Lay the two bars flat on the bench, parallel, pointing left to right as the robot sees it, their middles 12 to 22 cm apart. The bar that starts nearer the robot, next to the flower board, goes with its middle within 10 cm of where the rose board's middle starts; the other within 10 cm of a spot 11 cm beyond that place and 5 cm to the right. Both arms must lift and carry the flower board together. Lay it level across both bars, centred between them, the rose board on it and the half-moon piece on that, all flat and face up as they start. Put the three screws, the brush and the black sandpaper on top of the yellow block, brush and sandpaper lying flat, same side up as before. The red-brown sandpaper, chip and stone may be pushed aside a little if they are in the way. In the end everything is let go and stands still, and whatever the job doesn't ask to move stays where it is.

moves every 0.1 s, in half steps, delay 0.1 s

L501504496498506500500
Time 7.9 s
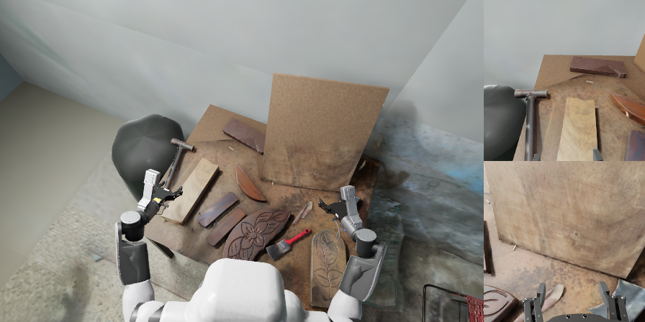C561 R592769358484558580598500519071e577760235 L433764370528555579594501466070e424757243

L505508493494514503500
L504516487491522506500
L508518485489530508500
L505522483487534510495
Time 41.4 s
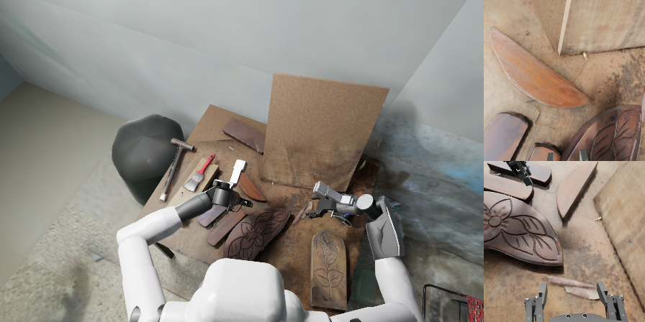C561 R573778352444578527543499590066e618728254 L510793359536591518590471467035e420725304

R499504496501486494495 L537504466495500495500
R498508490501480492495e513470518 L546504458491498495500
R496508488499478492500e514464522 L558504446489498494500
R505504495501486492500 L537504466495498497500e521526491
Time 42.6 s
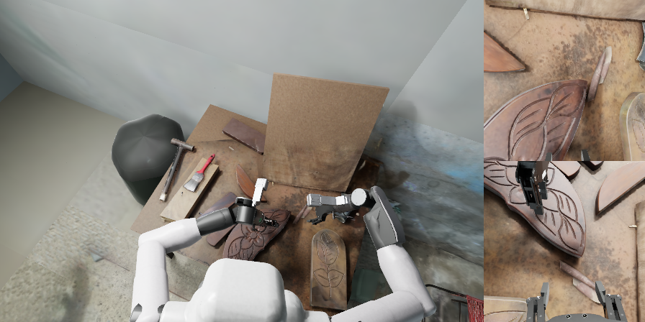C561 R573782346449586508504493600062e622718262 L537794336546589506587457476039e433735302

R502506489503486495494e509470507 L535504464495500495500e524524484
R512506484505480491494 L546504458493498495500
R508506485505478493500 L557504448491498493500
R502504489503486495500 L535504466493500495500
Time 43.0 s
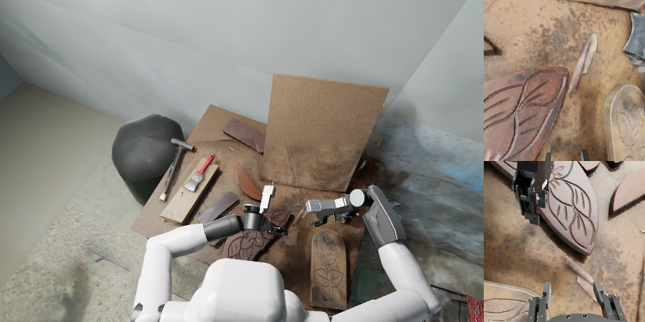C561 R574784343452588504491490599057e623715263 L546795328549587503585452478039e438739300

R506506487503486495500e508478499 L535506466493500495500
R509508480507480493500e512472496 L546506460493498495500
R515508479507478493500 L556506446493498493500
R508504487505486495500 L535504464495500495500
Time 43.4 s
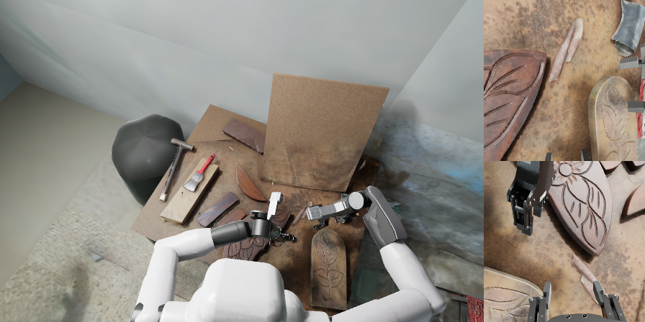C561 R575785340455589502478487597056e624712262 L555795320553585499583448481039e444742298

R508506485505486495500 L535506464493500495500
R511508478507480495500 L546506460493498495500
R514510473507478495500e510476488 L557504448493500493500
R509508482506488497500e509476494 L537504466495500495500
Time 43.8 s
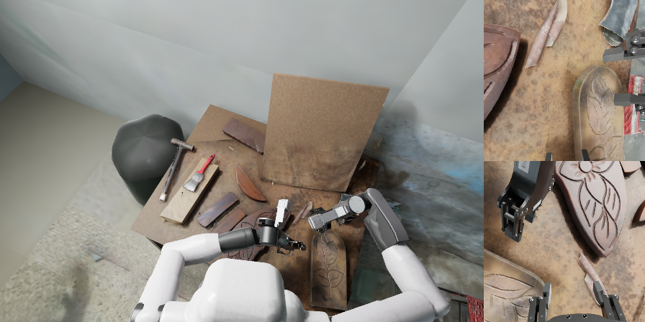C561 R577786336458591500465483592056e625710261 L564796313556583496581444483039e449744296

R514504484506486497495 L535506466493498495500
R515506477510478496495 L544506458493498495500
R518510473509478494500 L553504449493500493500
R524514462512474496500 L546504456493500493500
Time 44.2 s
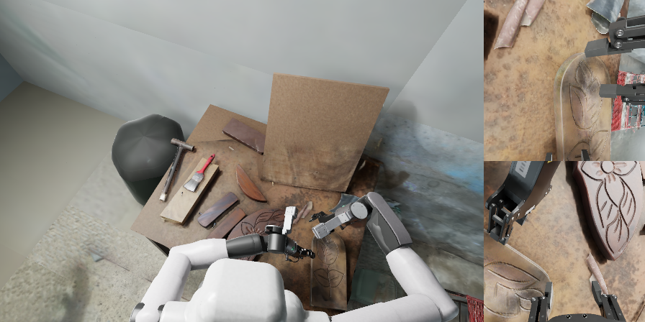C561 R580788332460592500453479586052e627706258 L572797305560580493579440486039e455746293

R529514455516470497500 L539506463493500495500
R538518447516468497500 L521504480
R540518445516468497500 L507502493
R543518442516470499500
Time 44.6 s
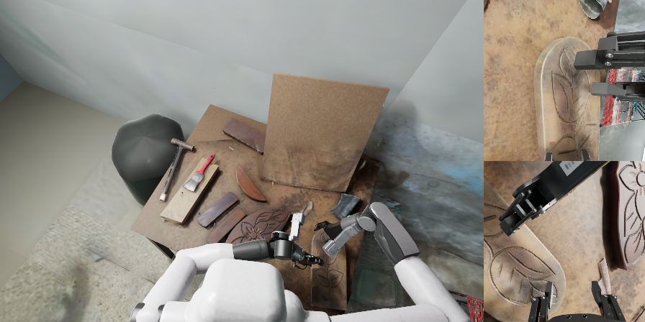C561 R586790324462592503434470569052e629701250 L579797299562578490577437487039e460747291

R545516438517470503500 Le496492511
R548518436515470504500 Le496492513
R548518436515472504500 L497502505
R531512456509484503500
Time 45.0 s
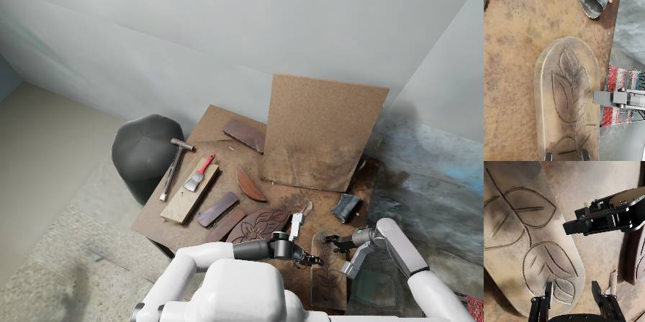C561 R594793314458591507421460547052e630694241 L579797299562578490577437488039e460746292

R535512456507484505500
R539512453511478508500
R541512453507484503500
R532510462507488503500
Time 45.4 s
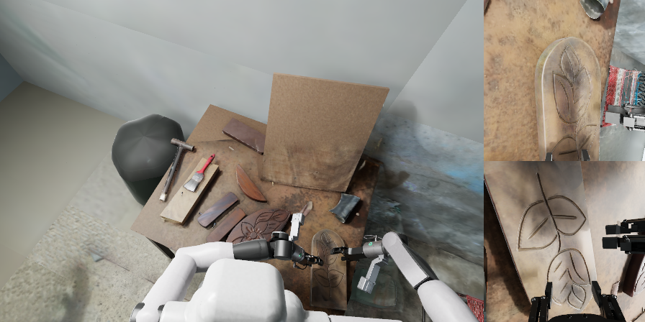C561 R601795305454588508417454531052e630689237 L579797299562578490577437488039e460746292

R527508469507488507500
R529510467505490505500
R524508474505492503500
R519506479504492501500
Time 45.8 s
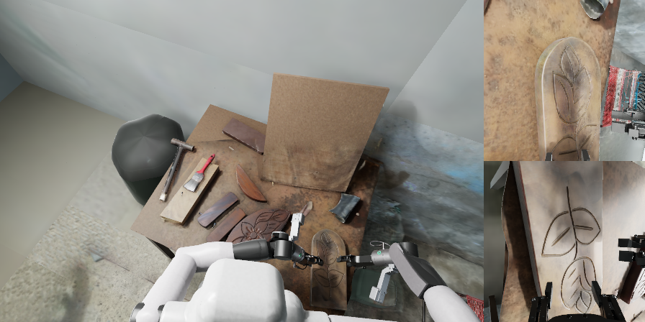C561 R606797299449586509417449521052e630687235 L579797299562578490577437488039e459746292

R516504483502494502500
R514504486502496502500
R512504488502496502500
R512504488
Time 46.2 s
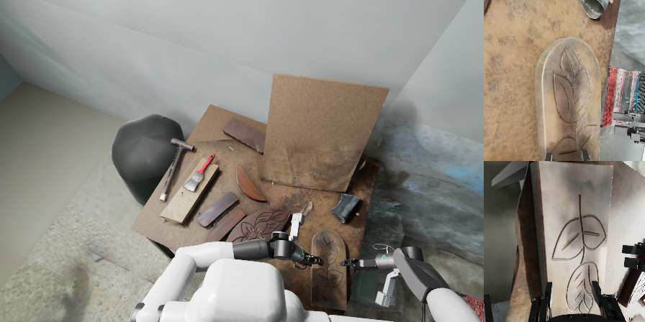C561 R609797297448585508417447516052e630686235 L579797299562578490577437488039e459746293

R511504490502498502500 Le497494509
R510504488502496502500 Le497494509
R509504491
R505502495
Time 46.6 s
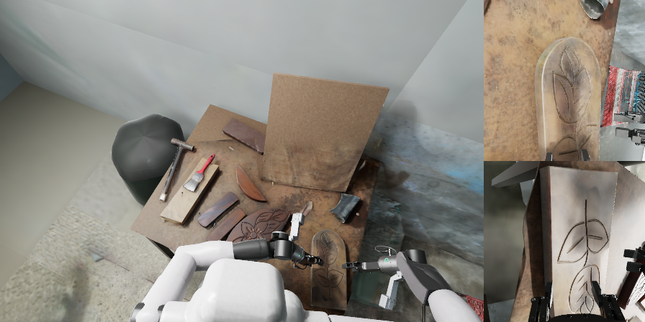C561 R610798295446584508417446513052e630686235 L579797299562578490577437488039e459745293

hold
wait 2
R500516498 L500514498
R497530496 L500530498
R493544495 L498546498
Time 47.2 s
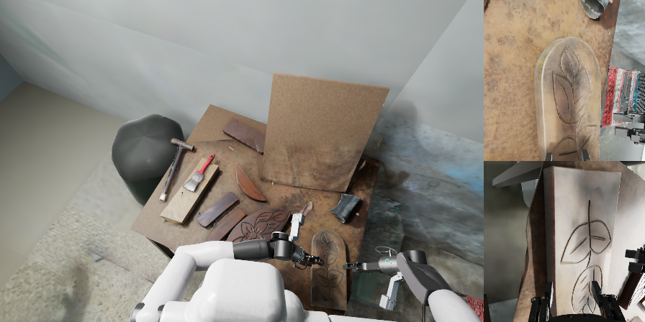C561 R611799294447584509417446513052e630687236 L579799299562578490577437488039e459745293

R491550495 L499552496
R484542499 L507542493
R480530499498502502500 L517530491
R484514503 L517514491
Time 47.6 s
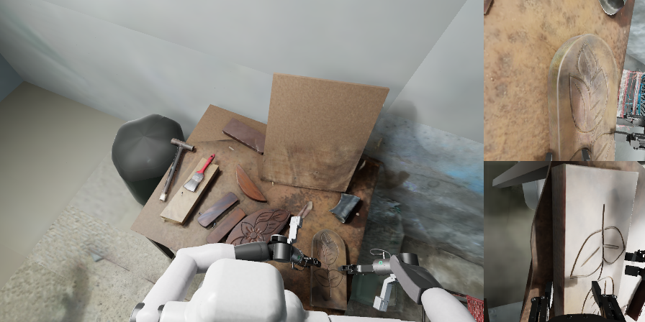C561 R608808294446584508417446513052e631692238 L579807299562578491577437488039e460747292

R490506502 L511504494
R488500502 L509496494
R482498503501500504500 L511492492500502498500
R481496505 L513488490499502496500
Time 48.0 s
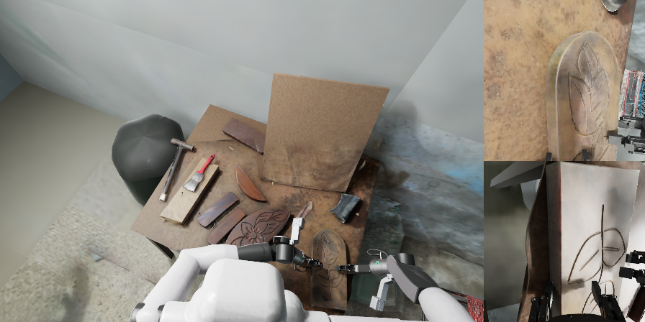C561 R607809294447584508417446514052e631692239 L581809298562578490577438488040e463746291

R477494506501498506500 L517486489499502494500
R477482506501498506500 L515474490499502494500
R477470506501500506500 L515462490499502494500e500490512
R479456509503500506500 L515446492499502494500e500488514
R480448511503500508500 L514440496
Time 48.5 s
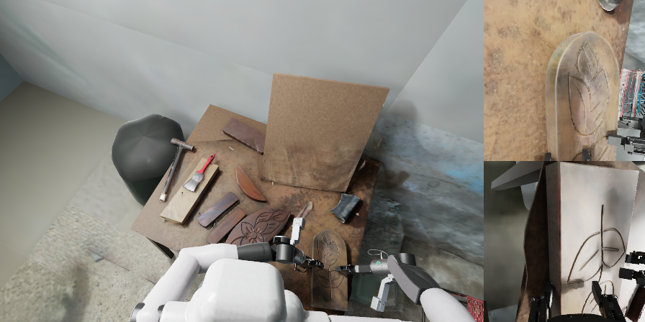C561 R607806293447584508417446514053e630691238 L581806298562578490577438488041e462746292

R480452511503500506500 L515444494
R480458511503500506500 L514450496
R479472509503498506500 L513466494
R479484509503500508500 L514478496
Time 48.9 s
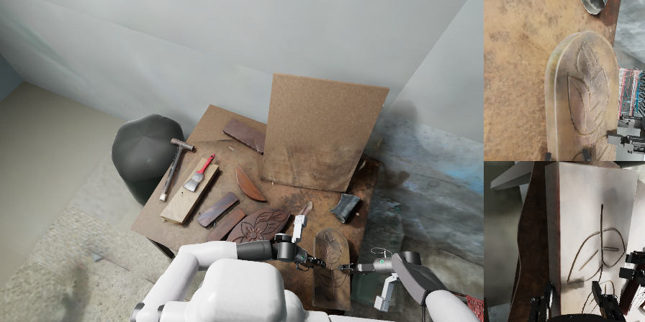C561 R607800294447584508417446514053e630686235 L581799298562578490577438487041e462745294

R477490510501500508500 L513484494
R477492508501500508500 L513484494
R479492509503500506500 L513484494
R479492509503500506500 L513484494
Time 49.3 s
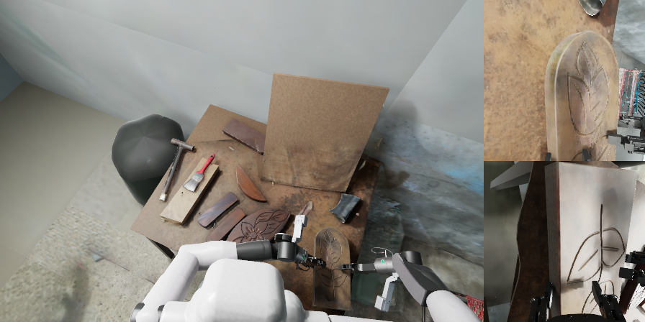C561 R607799294447584508417446514053e630686235 L581799298562578490577437487041e462744294

R479492507501498508500 L513484494
R479492507501498508500 L513484494
R479492507501500506500 L513484494
R477492510503500506500 L513484494
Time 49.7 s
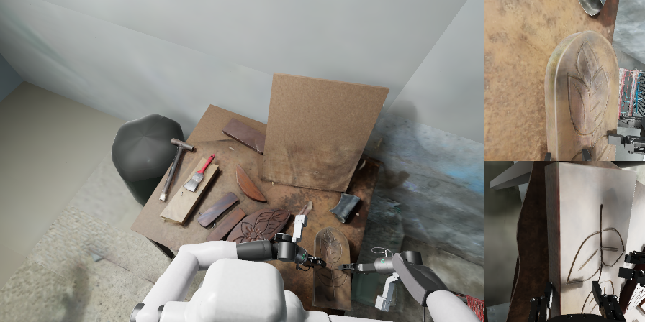C561 R607799294446584508417446514053e630686235 L581799298562578490577437487041e462744294

R477492510503500506500 L513484494
R479492507501500506500 L513484494
R479492507501500508500 L513484494
R479492507501500508500 L513484494
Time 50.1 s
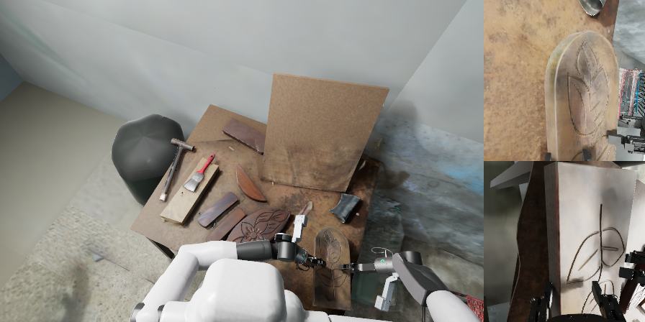C561 R607799294447584508417446514053e630686235 L581799298562578490577437487041e462744294

R479492507503500506500 L513484494
R479494507503498506500 L513484494
R479494507501498506500 L513484494
R479494507501500506500 L513484494
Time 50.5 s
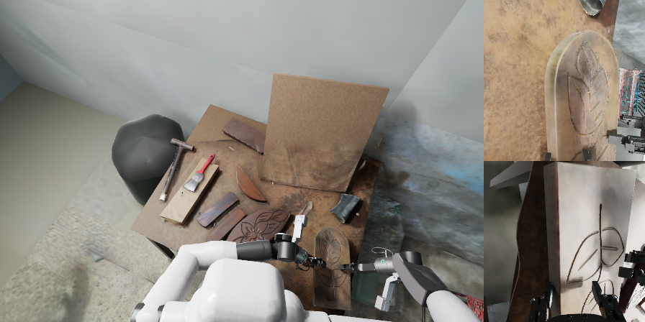C561 R607799294447584508417446514053e630686235 L581799298562578490577437487041e462744294

R479492507501500506500 L513484494
R479492507501500506500 L513484494
R462486514503500506500 L498478500499504496500
R447480521503502506500 L481474509499506496500
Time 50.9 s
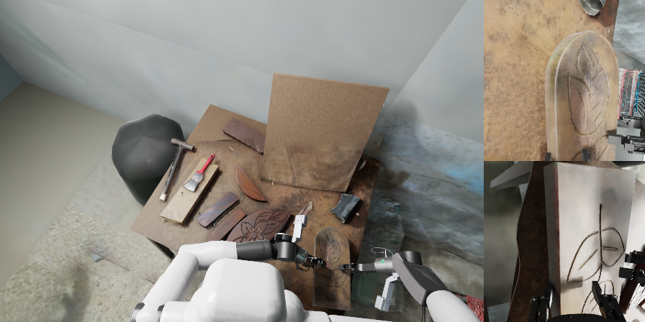C561 R606799294447584508417446514053e630686235 L581798298562578490577438487041e461744294

R427472528503504508500 L463468520499506494500
R418470529501506508500 L453466524499508494500
R425472526501504508500 L460468519499506496500
R423474527503504508500 L461472520499506496500e461506494
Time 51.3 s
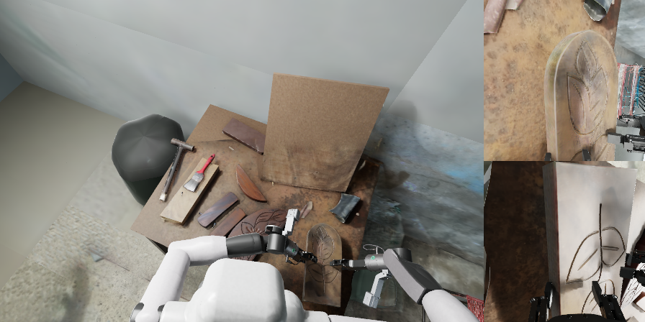C561 R597796297447584510418446518053e630685234 L571795302561578487577438484041e453743297

R418478529503504506500 L453474522499508494500e456510489
R410478533503504506500 L445478525499508494500
R408482533503504508500 L443482525499508496500
R408486533503504508500 L445486525499508496500
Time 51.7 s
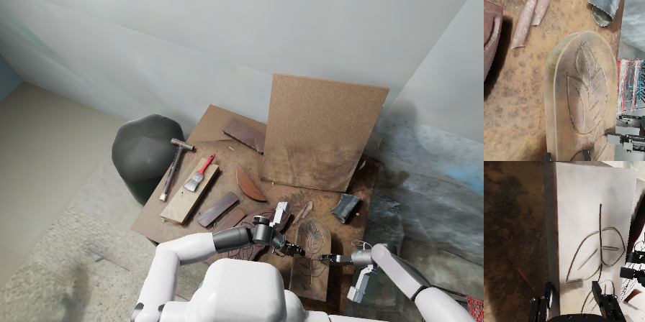C561 R584794302448584513418446522053e630686235 L559793308560578484576438480041e443744296

R410486531503504506500 L445486525499508494500e457504487
R408486531503504506500 L445486525499508494500e461506482
R408486531503504508500 L445488525497506494500
R410486531503504508500 L445490525497508496500
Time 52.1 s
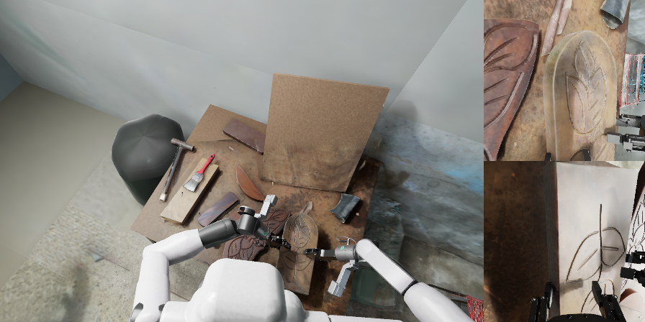C561 R570794307449585516420447526053e630691238 L545793315560578481574437476041e434743295

R410486531503506506500 L447488525499508496500
R408486533503506506500 L448488527499508494500e465490496
R408484531503504508500 L445488525497508494500e467488495
R410484531503504508500 L445490525497506494500
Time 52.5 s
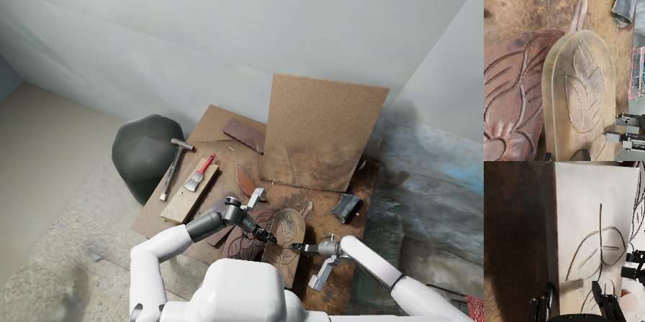C561 R557794312450585519421447531053e630698244 L532793321558578478573438472041e425740295

R408484531503504506500 L447490525497508494500
R408484531503504506500e483562535 L448490527499508496500
R408482531503504508500e479566534 L448490529499508496500e466464514
R407486527504504510500 L448490527497508494500e468460515
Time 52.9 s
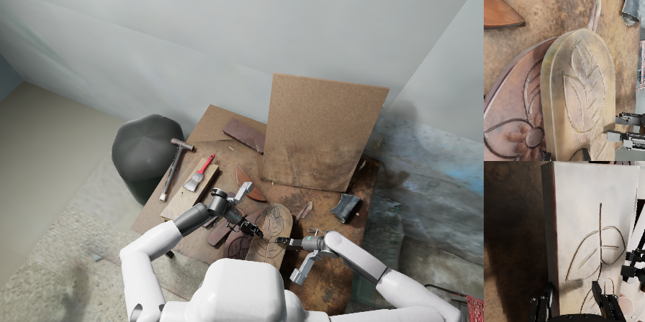C561 R543794318452585522422447534053e628708251 L519793327558578475571437469041e419736294

R412486522503504508500 L451492522497508496500
R442484515503502506500 L479492507
R458498513503500506500 L494504503
R463512512503500506500 L498512500497504494500e497486509
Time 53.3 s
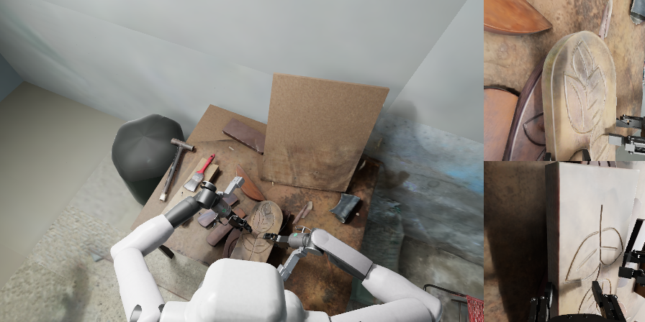C561 R532795322452584524424446537053e624717256 L508794332556578473571438466041e414731296

R461514510501500506500 L497514496497504494500e496482511
R469510507501500506500 L505512493497504494500
R477508506503498506500 L513510492497502494500
R482506503503498506500 L518508487497502494500e504488512
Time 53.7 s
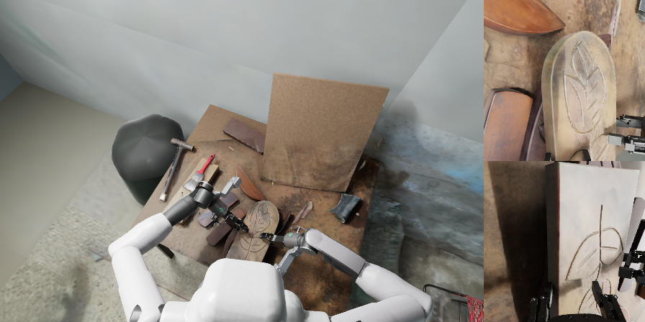C561 R529799323452584524424446537053e621721258 L505799334556578473570438465041e413729297

R484500503 L520498489497502494500e499478516
R482494501 L516496487
R482494501 L516496485
R486496500501500504500 L512498488e498478514
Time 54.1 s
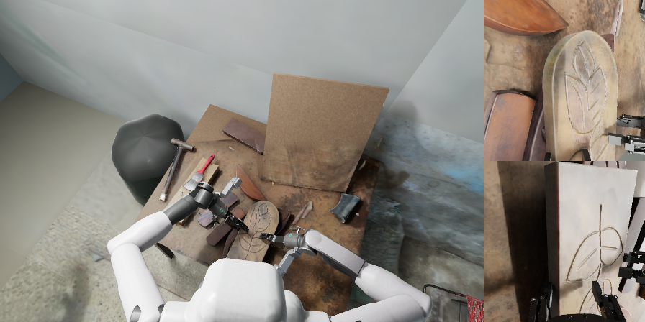C561 R529801323452584525424446537053e621721258 L506800334556578473570438465041e413727299

R490496500 L509500491498500498500e497470519
R489496498 L505500493
R491498497498498502500 L503500493
R495500497 L501500496498500500500
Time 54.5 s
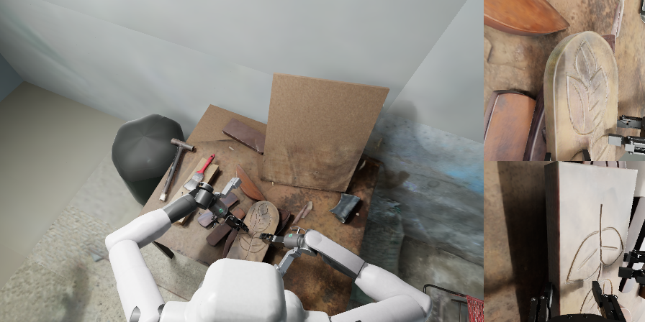C561 R529801323452584525425446537053e621721258 L506801334557578473570437466041e413723301

R496500499 L501500496e500480510
R496498499 Le500482510
R496498499
R494498499
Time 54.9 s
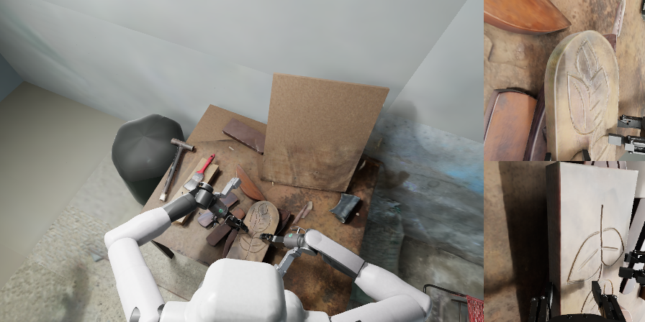C561 R529801323451584524425446537052e621721258 L506801334556578473570437466041e412721302

R494498499
R496498499
R496498499
R496498499
R496498499
R496498499
R496498499
R496498501
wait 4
R511488492 L488488504
R526476486 L474478512
R553452491499504494500 L458454519507500503500
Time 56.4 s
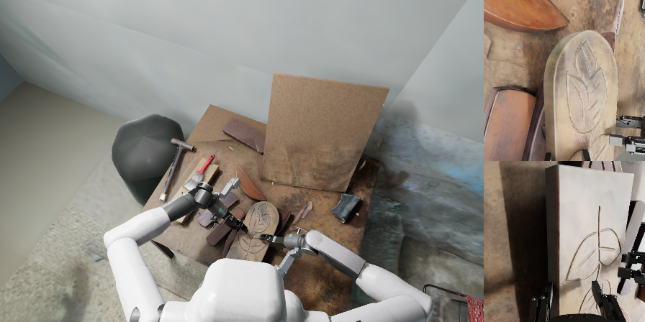C561 R529799321449583523425444537052e622720257 L505799333557577472570437466041e411720302

R571434499498508490500 L445436521511500508500e455434497
R578452518500512488500 L451460510518502511507e457438495
R584482529498514486500 L454498505523502517507
R584496531494516485500 L458514491521502517505
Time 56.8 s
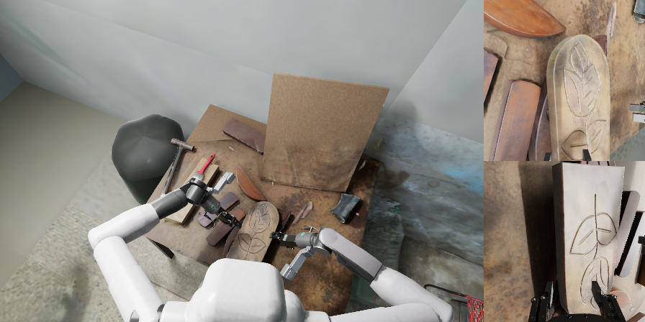C561 R540790321454586524425448542052e627711253 L497791335553582478572443460044e404711301

R563498526496512488500 L471508497516502512500
R561496527496512488500 L471508497516502510510
R575498526494516487500 L467510497520502511510e475478484
R584494533495518485500 L462512490522502513506e472478480
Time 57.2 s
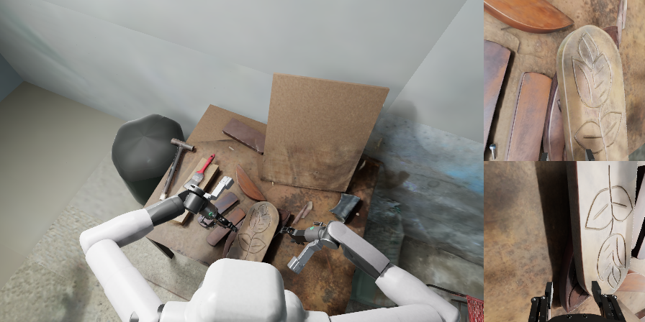C561 R552789325462589523426455550052e628708252 L492792333546588487575454453053e400709298

R562496522496512488500 L471508497516502510500
R561496525496512490500 L471508495516502510509
R573498527492514487500 L465510497520502511509
R586494531492516485500 L464512490520504511506
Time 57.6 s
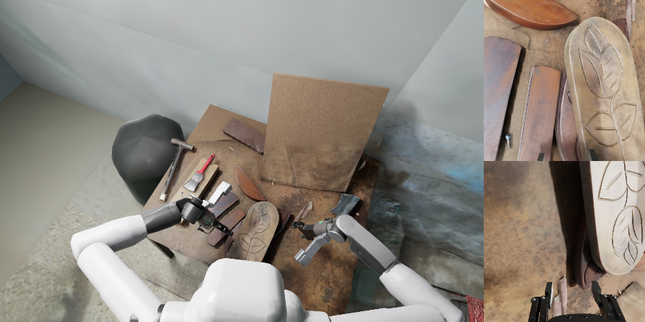C561 R563788330469593522428462558052e628706252 L487794331540592498576465445061e396706294

R559494525496512490500 L473510494515502508500
R558494523496512490500 L475508494515502508506
R573496523492516489500 L467510495520504509505
R582492531492518487500 L464512490522506509500
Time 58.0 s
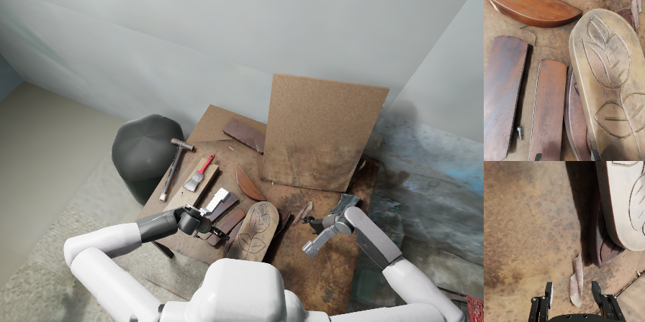C561 R575787334477595520431470566052e628706253 L482795329535593508576477439067e392705290

R558494523494512491500 L472510492515502508500
R556494523495510493500 L474510492513502506500
R571494523490514489500 L469508497519506507500
R582492529490518489500 L466512489520506509500
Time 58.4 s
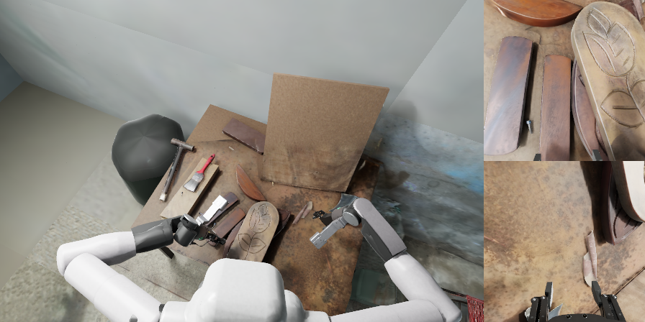C561 R586787338484597516436477573052e627706255 L478797327532593519574488434069e389705285

R556492521495512493500 L476508492513502506500
R558494519495512493500 L481506495509500505500
R568494521491514491500 L480506501511502504500
R581492527488518490500 L480506499511502504500
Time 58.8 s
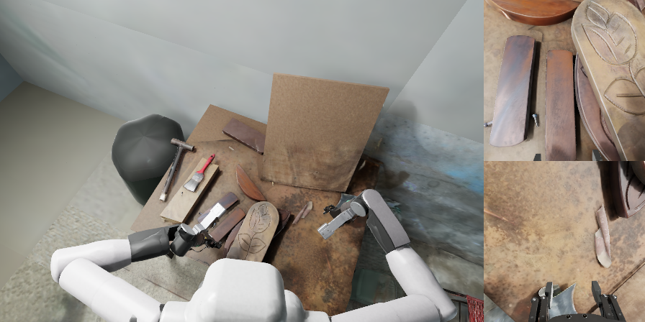C561 R598786343489599512441484579052e626707259 L474798325530592526572496431069e387704282

R556492521493512493500 L484506499507500503500
R552492518495512493500e496486523 L488504502
R557494515493512493500e496482527 L491502506
R559492517493512493500 L493500507
